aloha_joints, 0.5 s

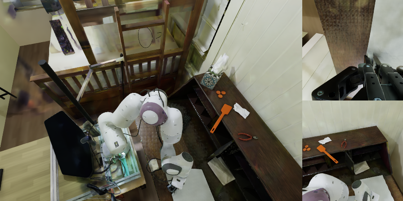R joints 9 39 -52 -143 -13 168 69, 245 -409 27, -35 -41 -84, 94 -9 -34, 9. Camera 116 -336 1182, 18 49 -85, 94 -35 0
[0.150, 0.675, -0.902, -2.497, -0.229, 2.938, 1.197, 0.10]

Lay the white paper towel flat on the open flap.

[0.149, 0.673, -0.898, -2.489, -0.230, 2.922, 1.194, 0.45]
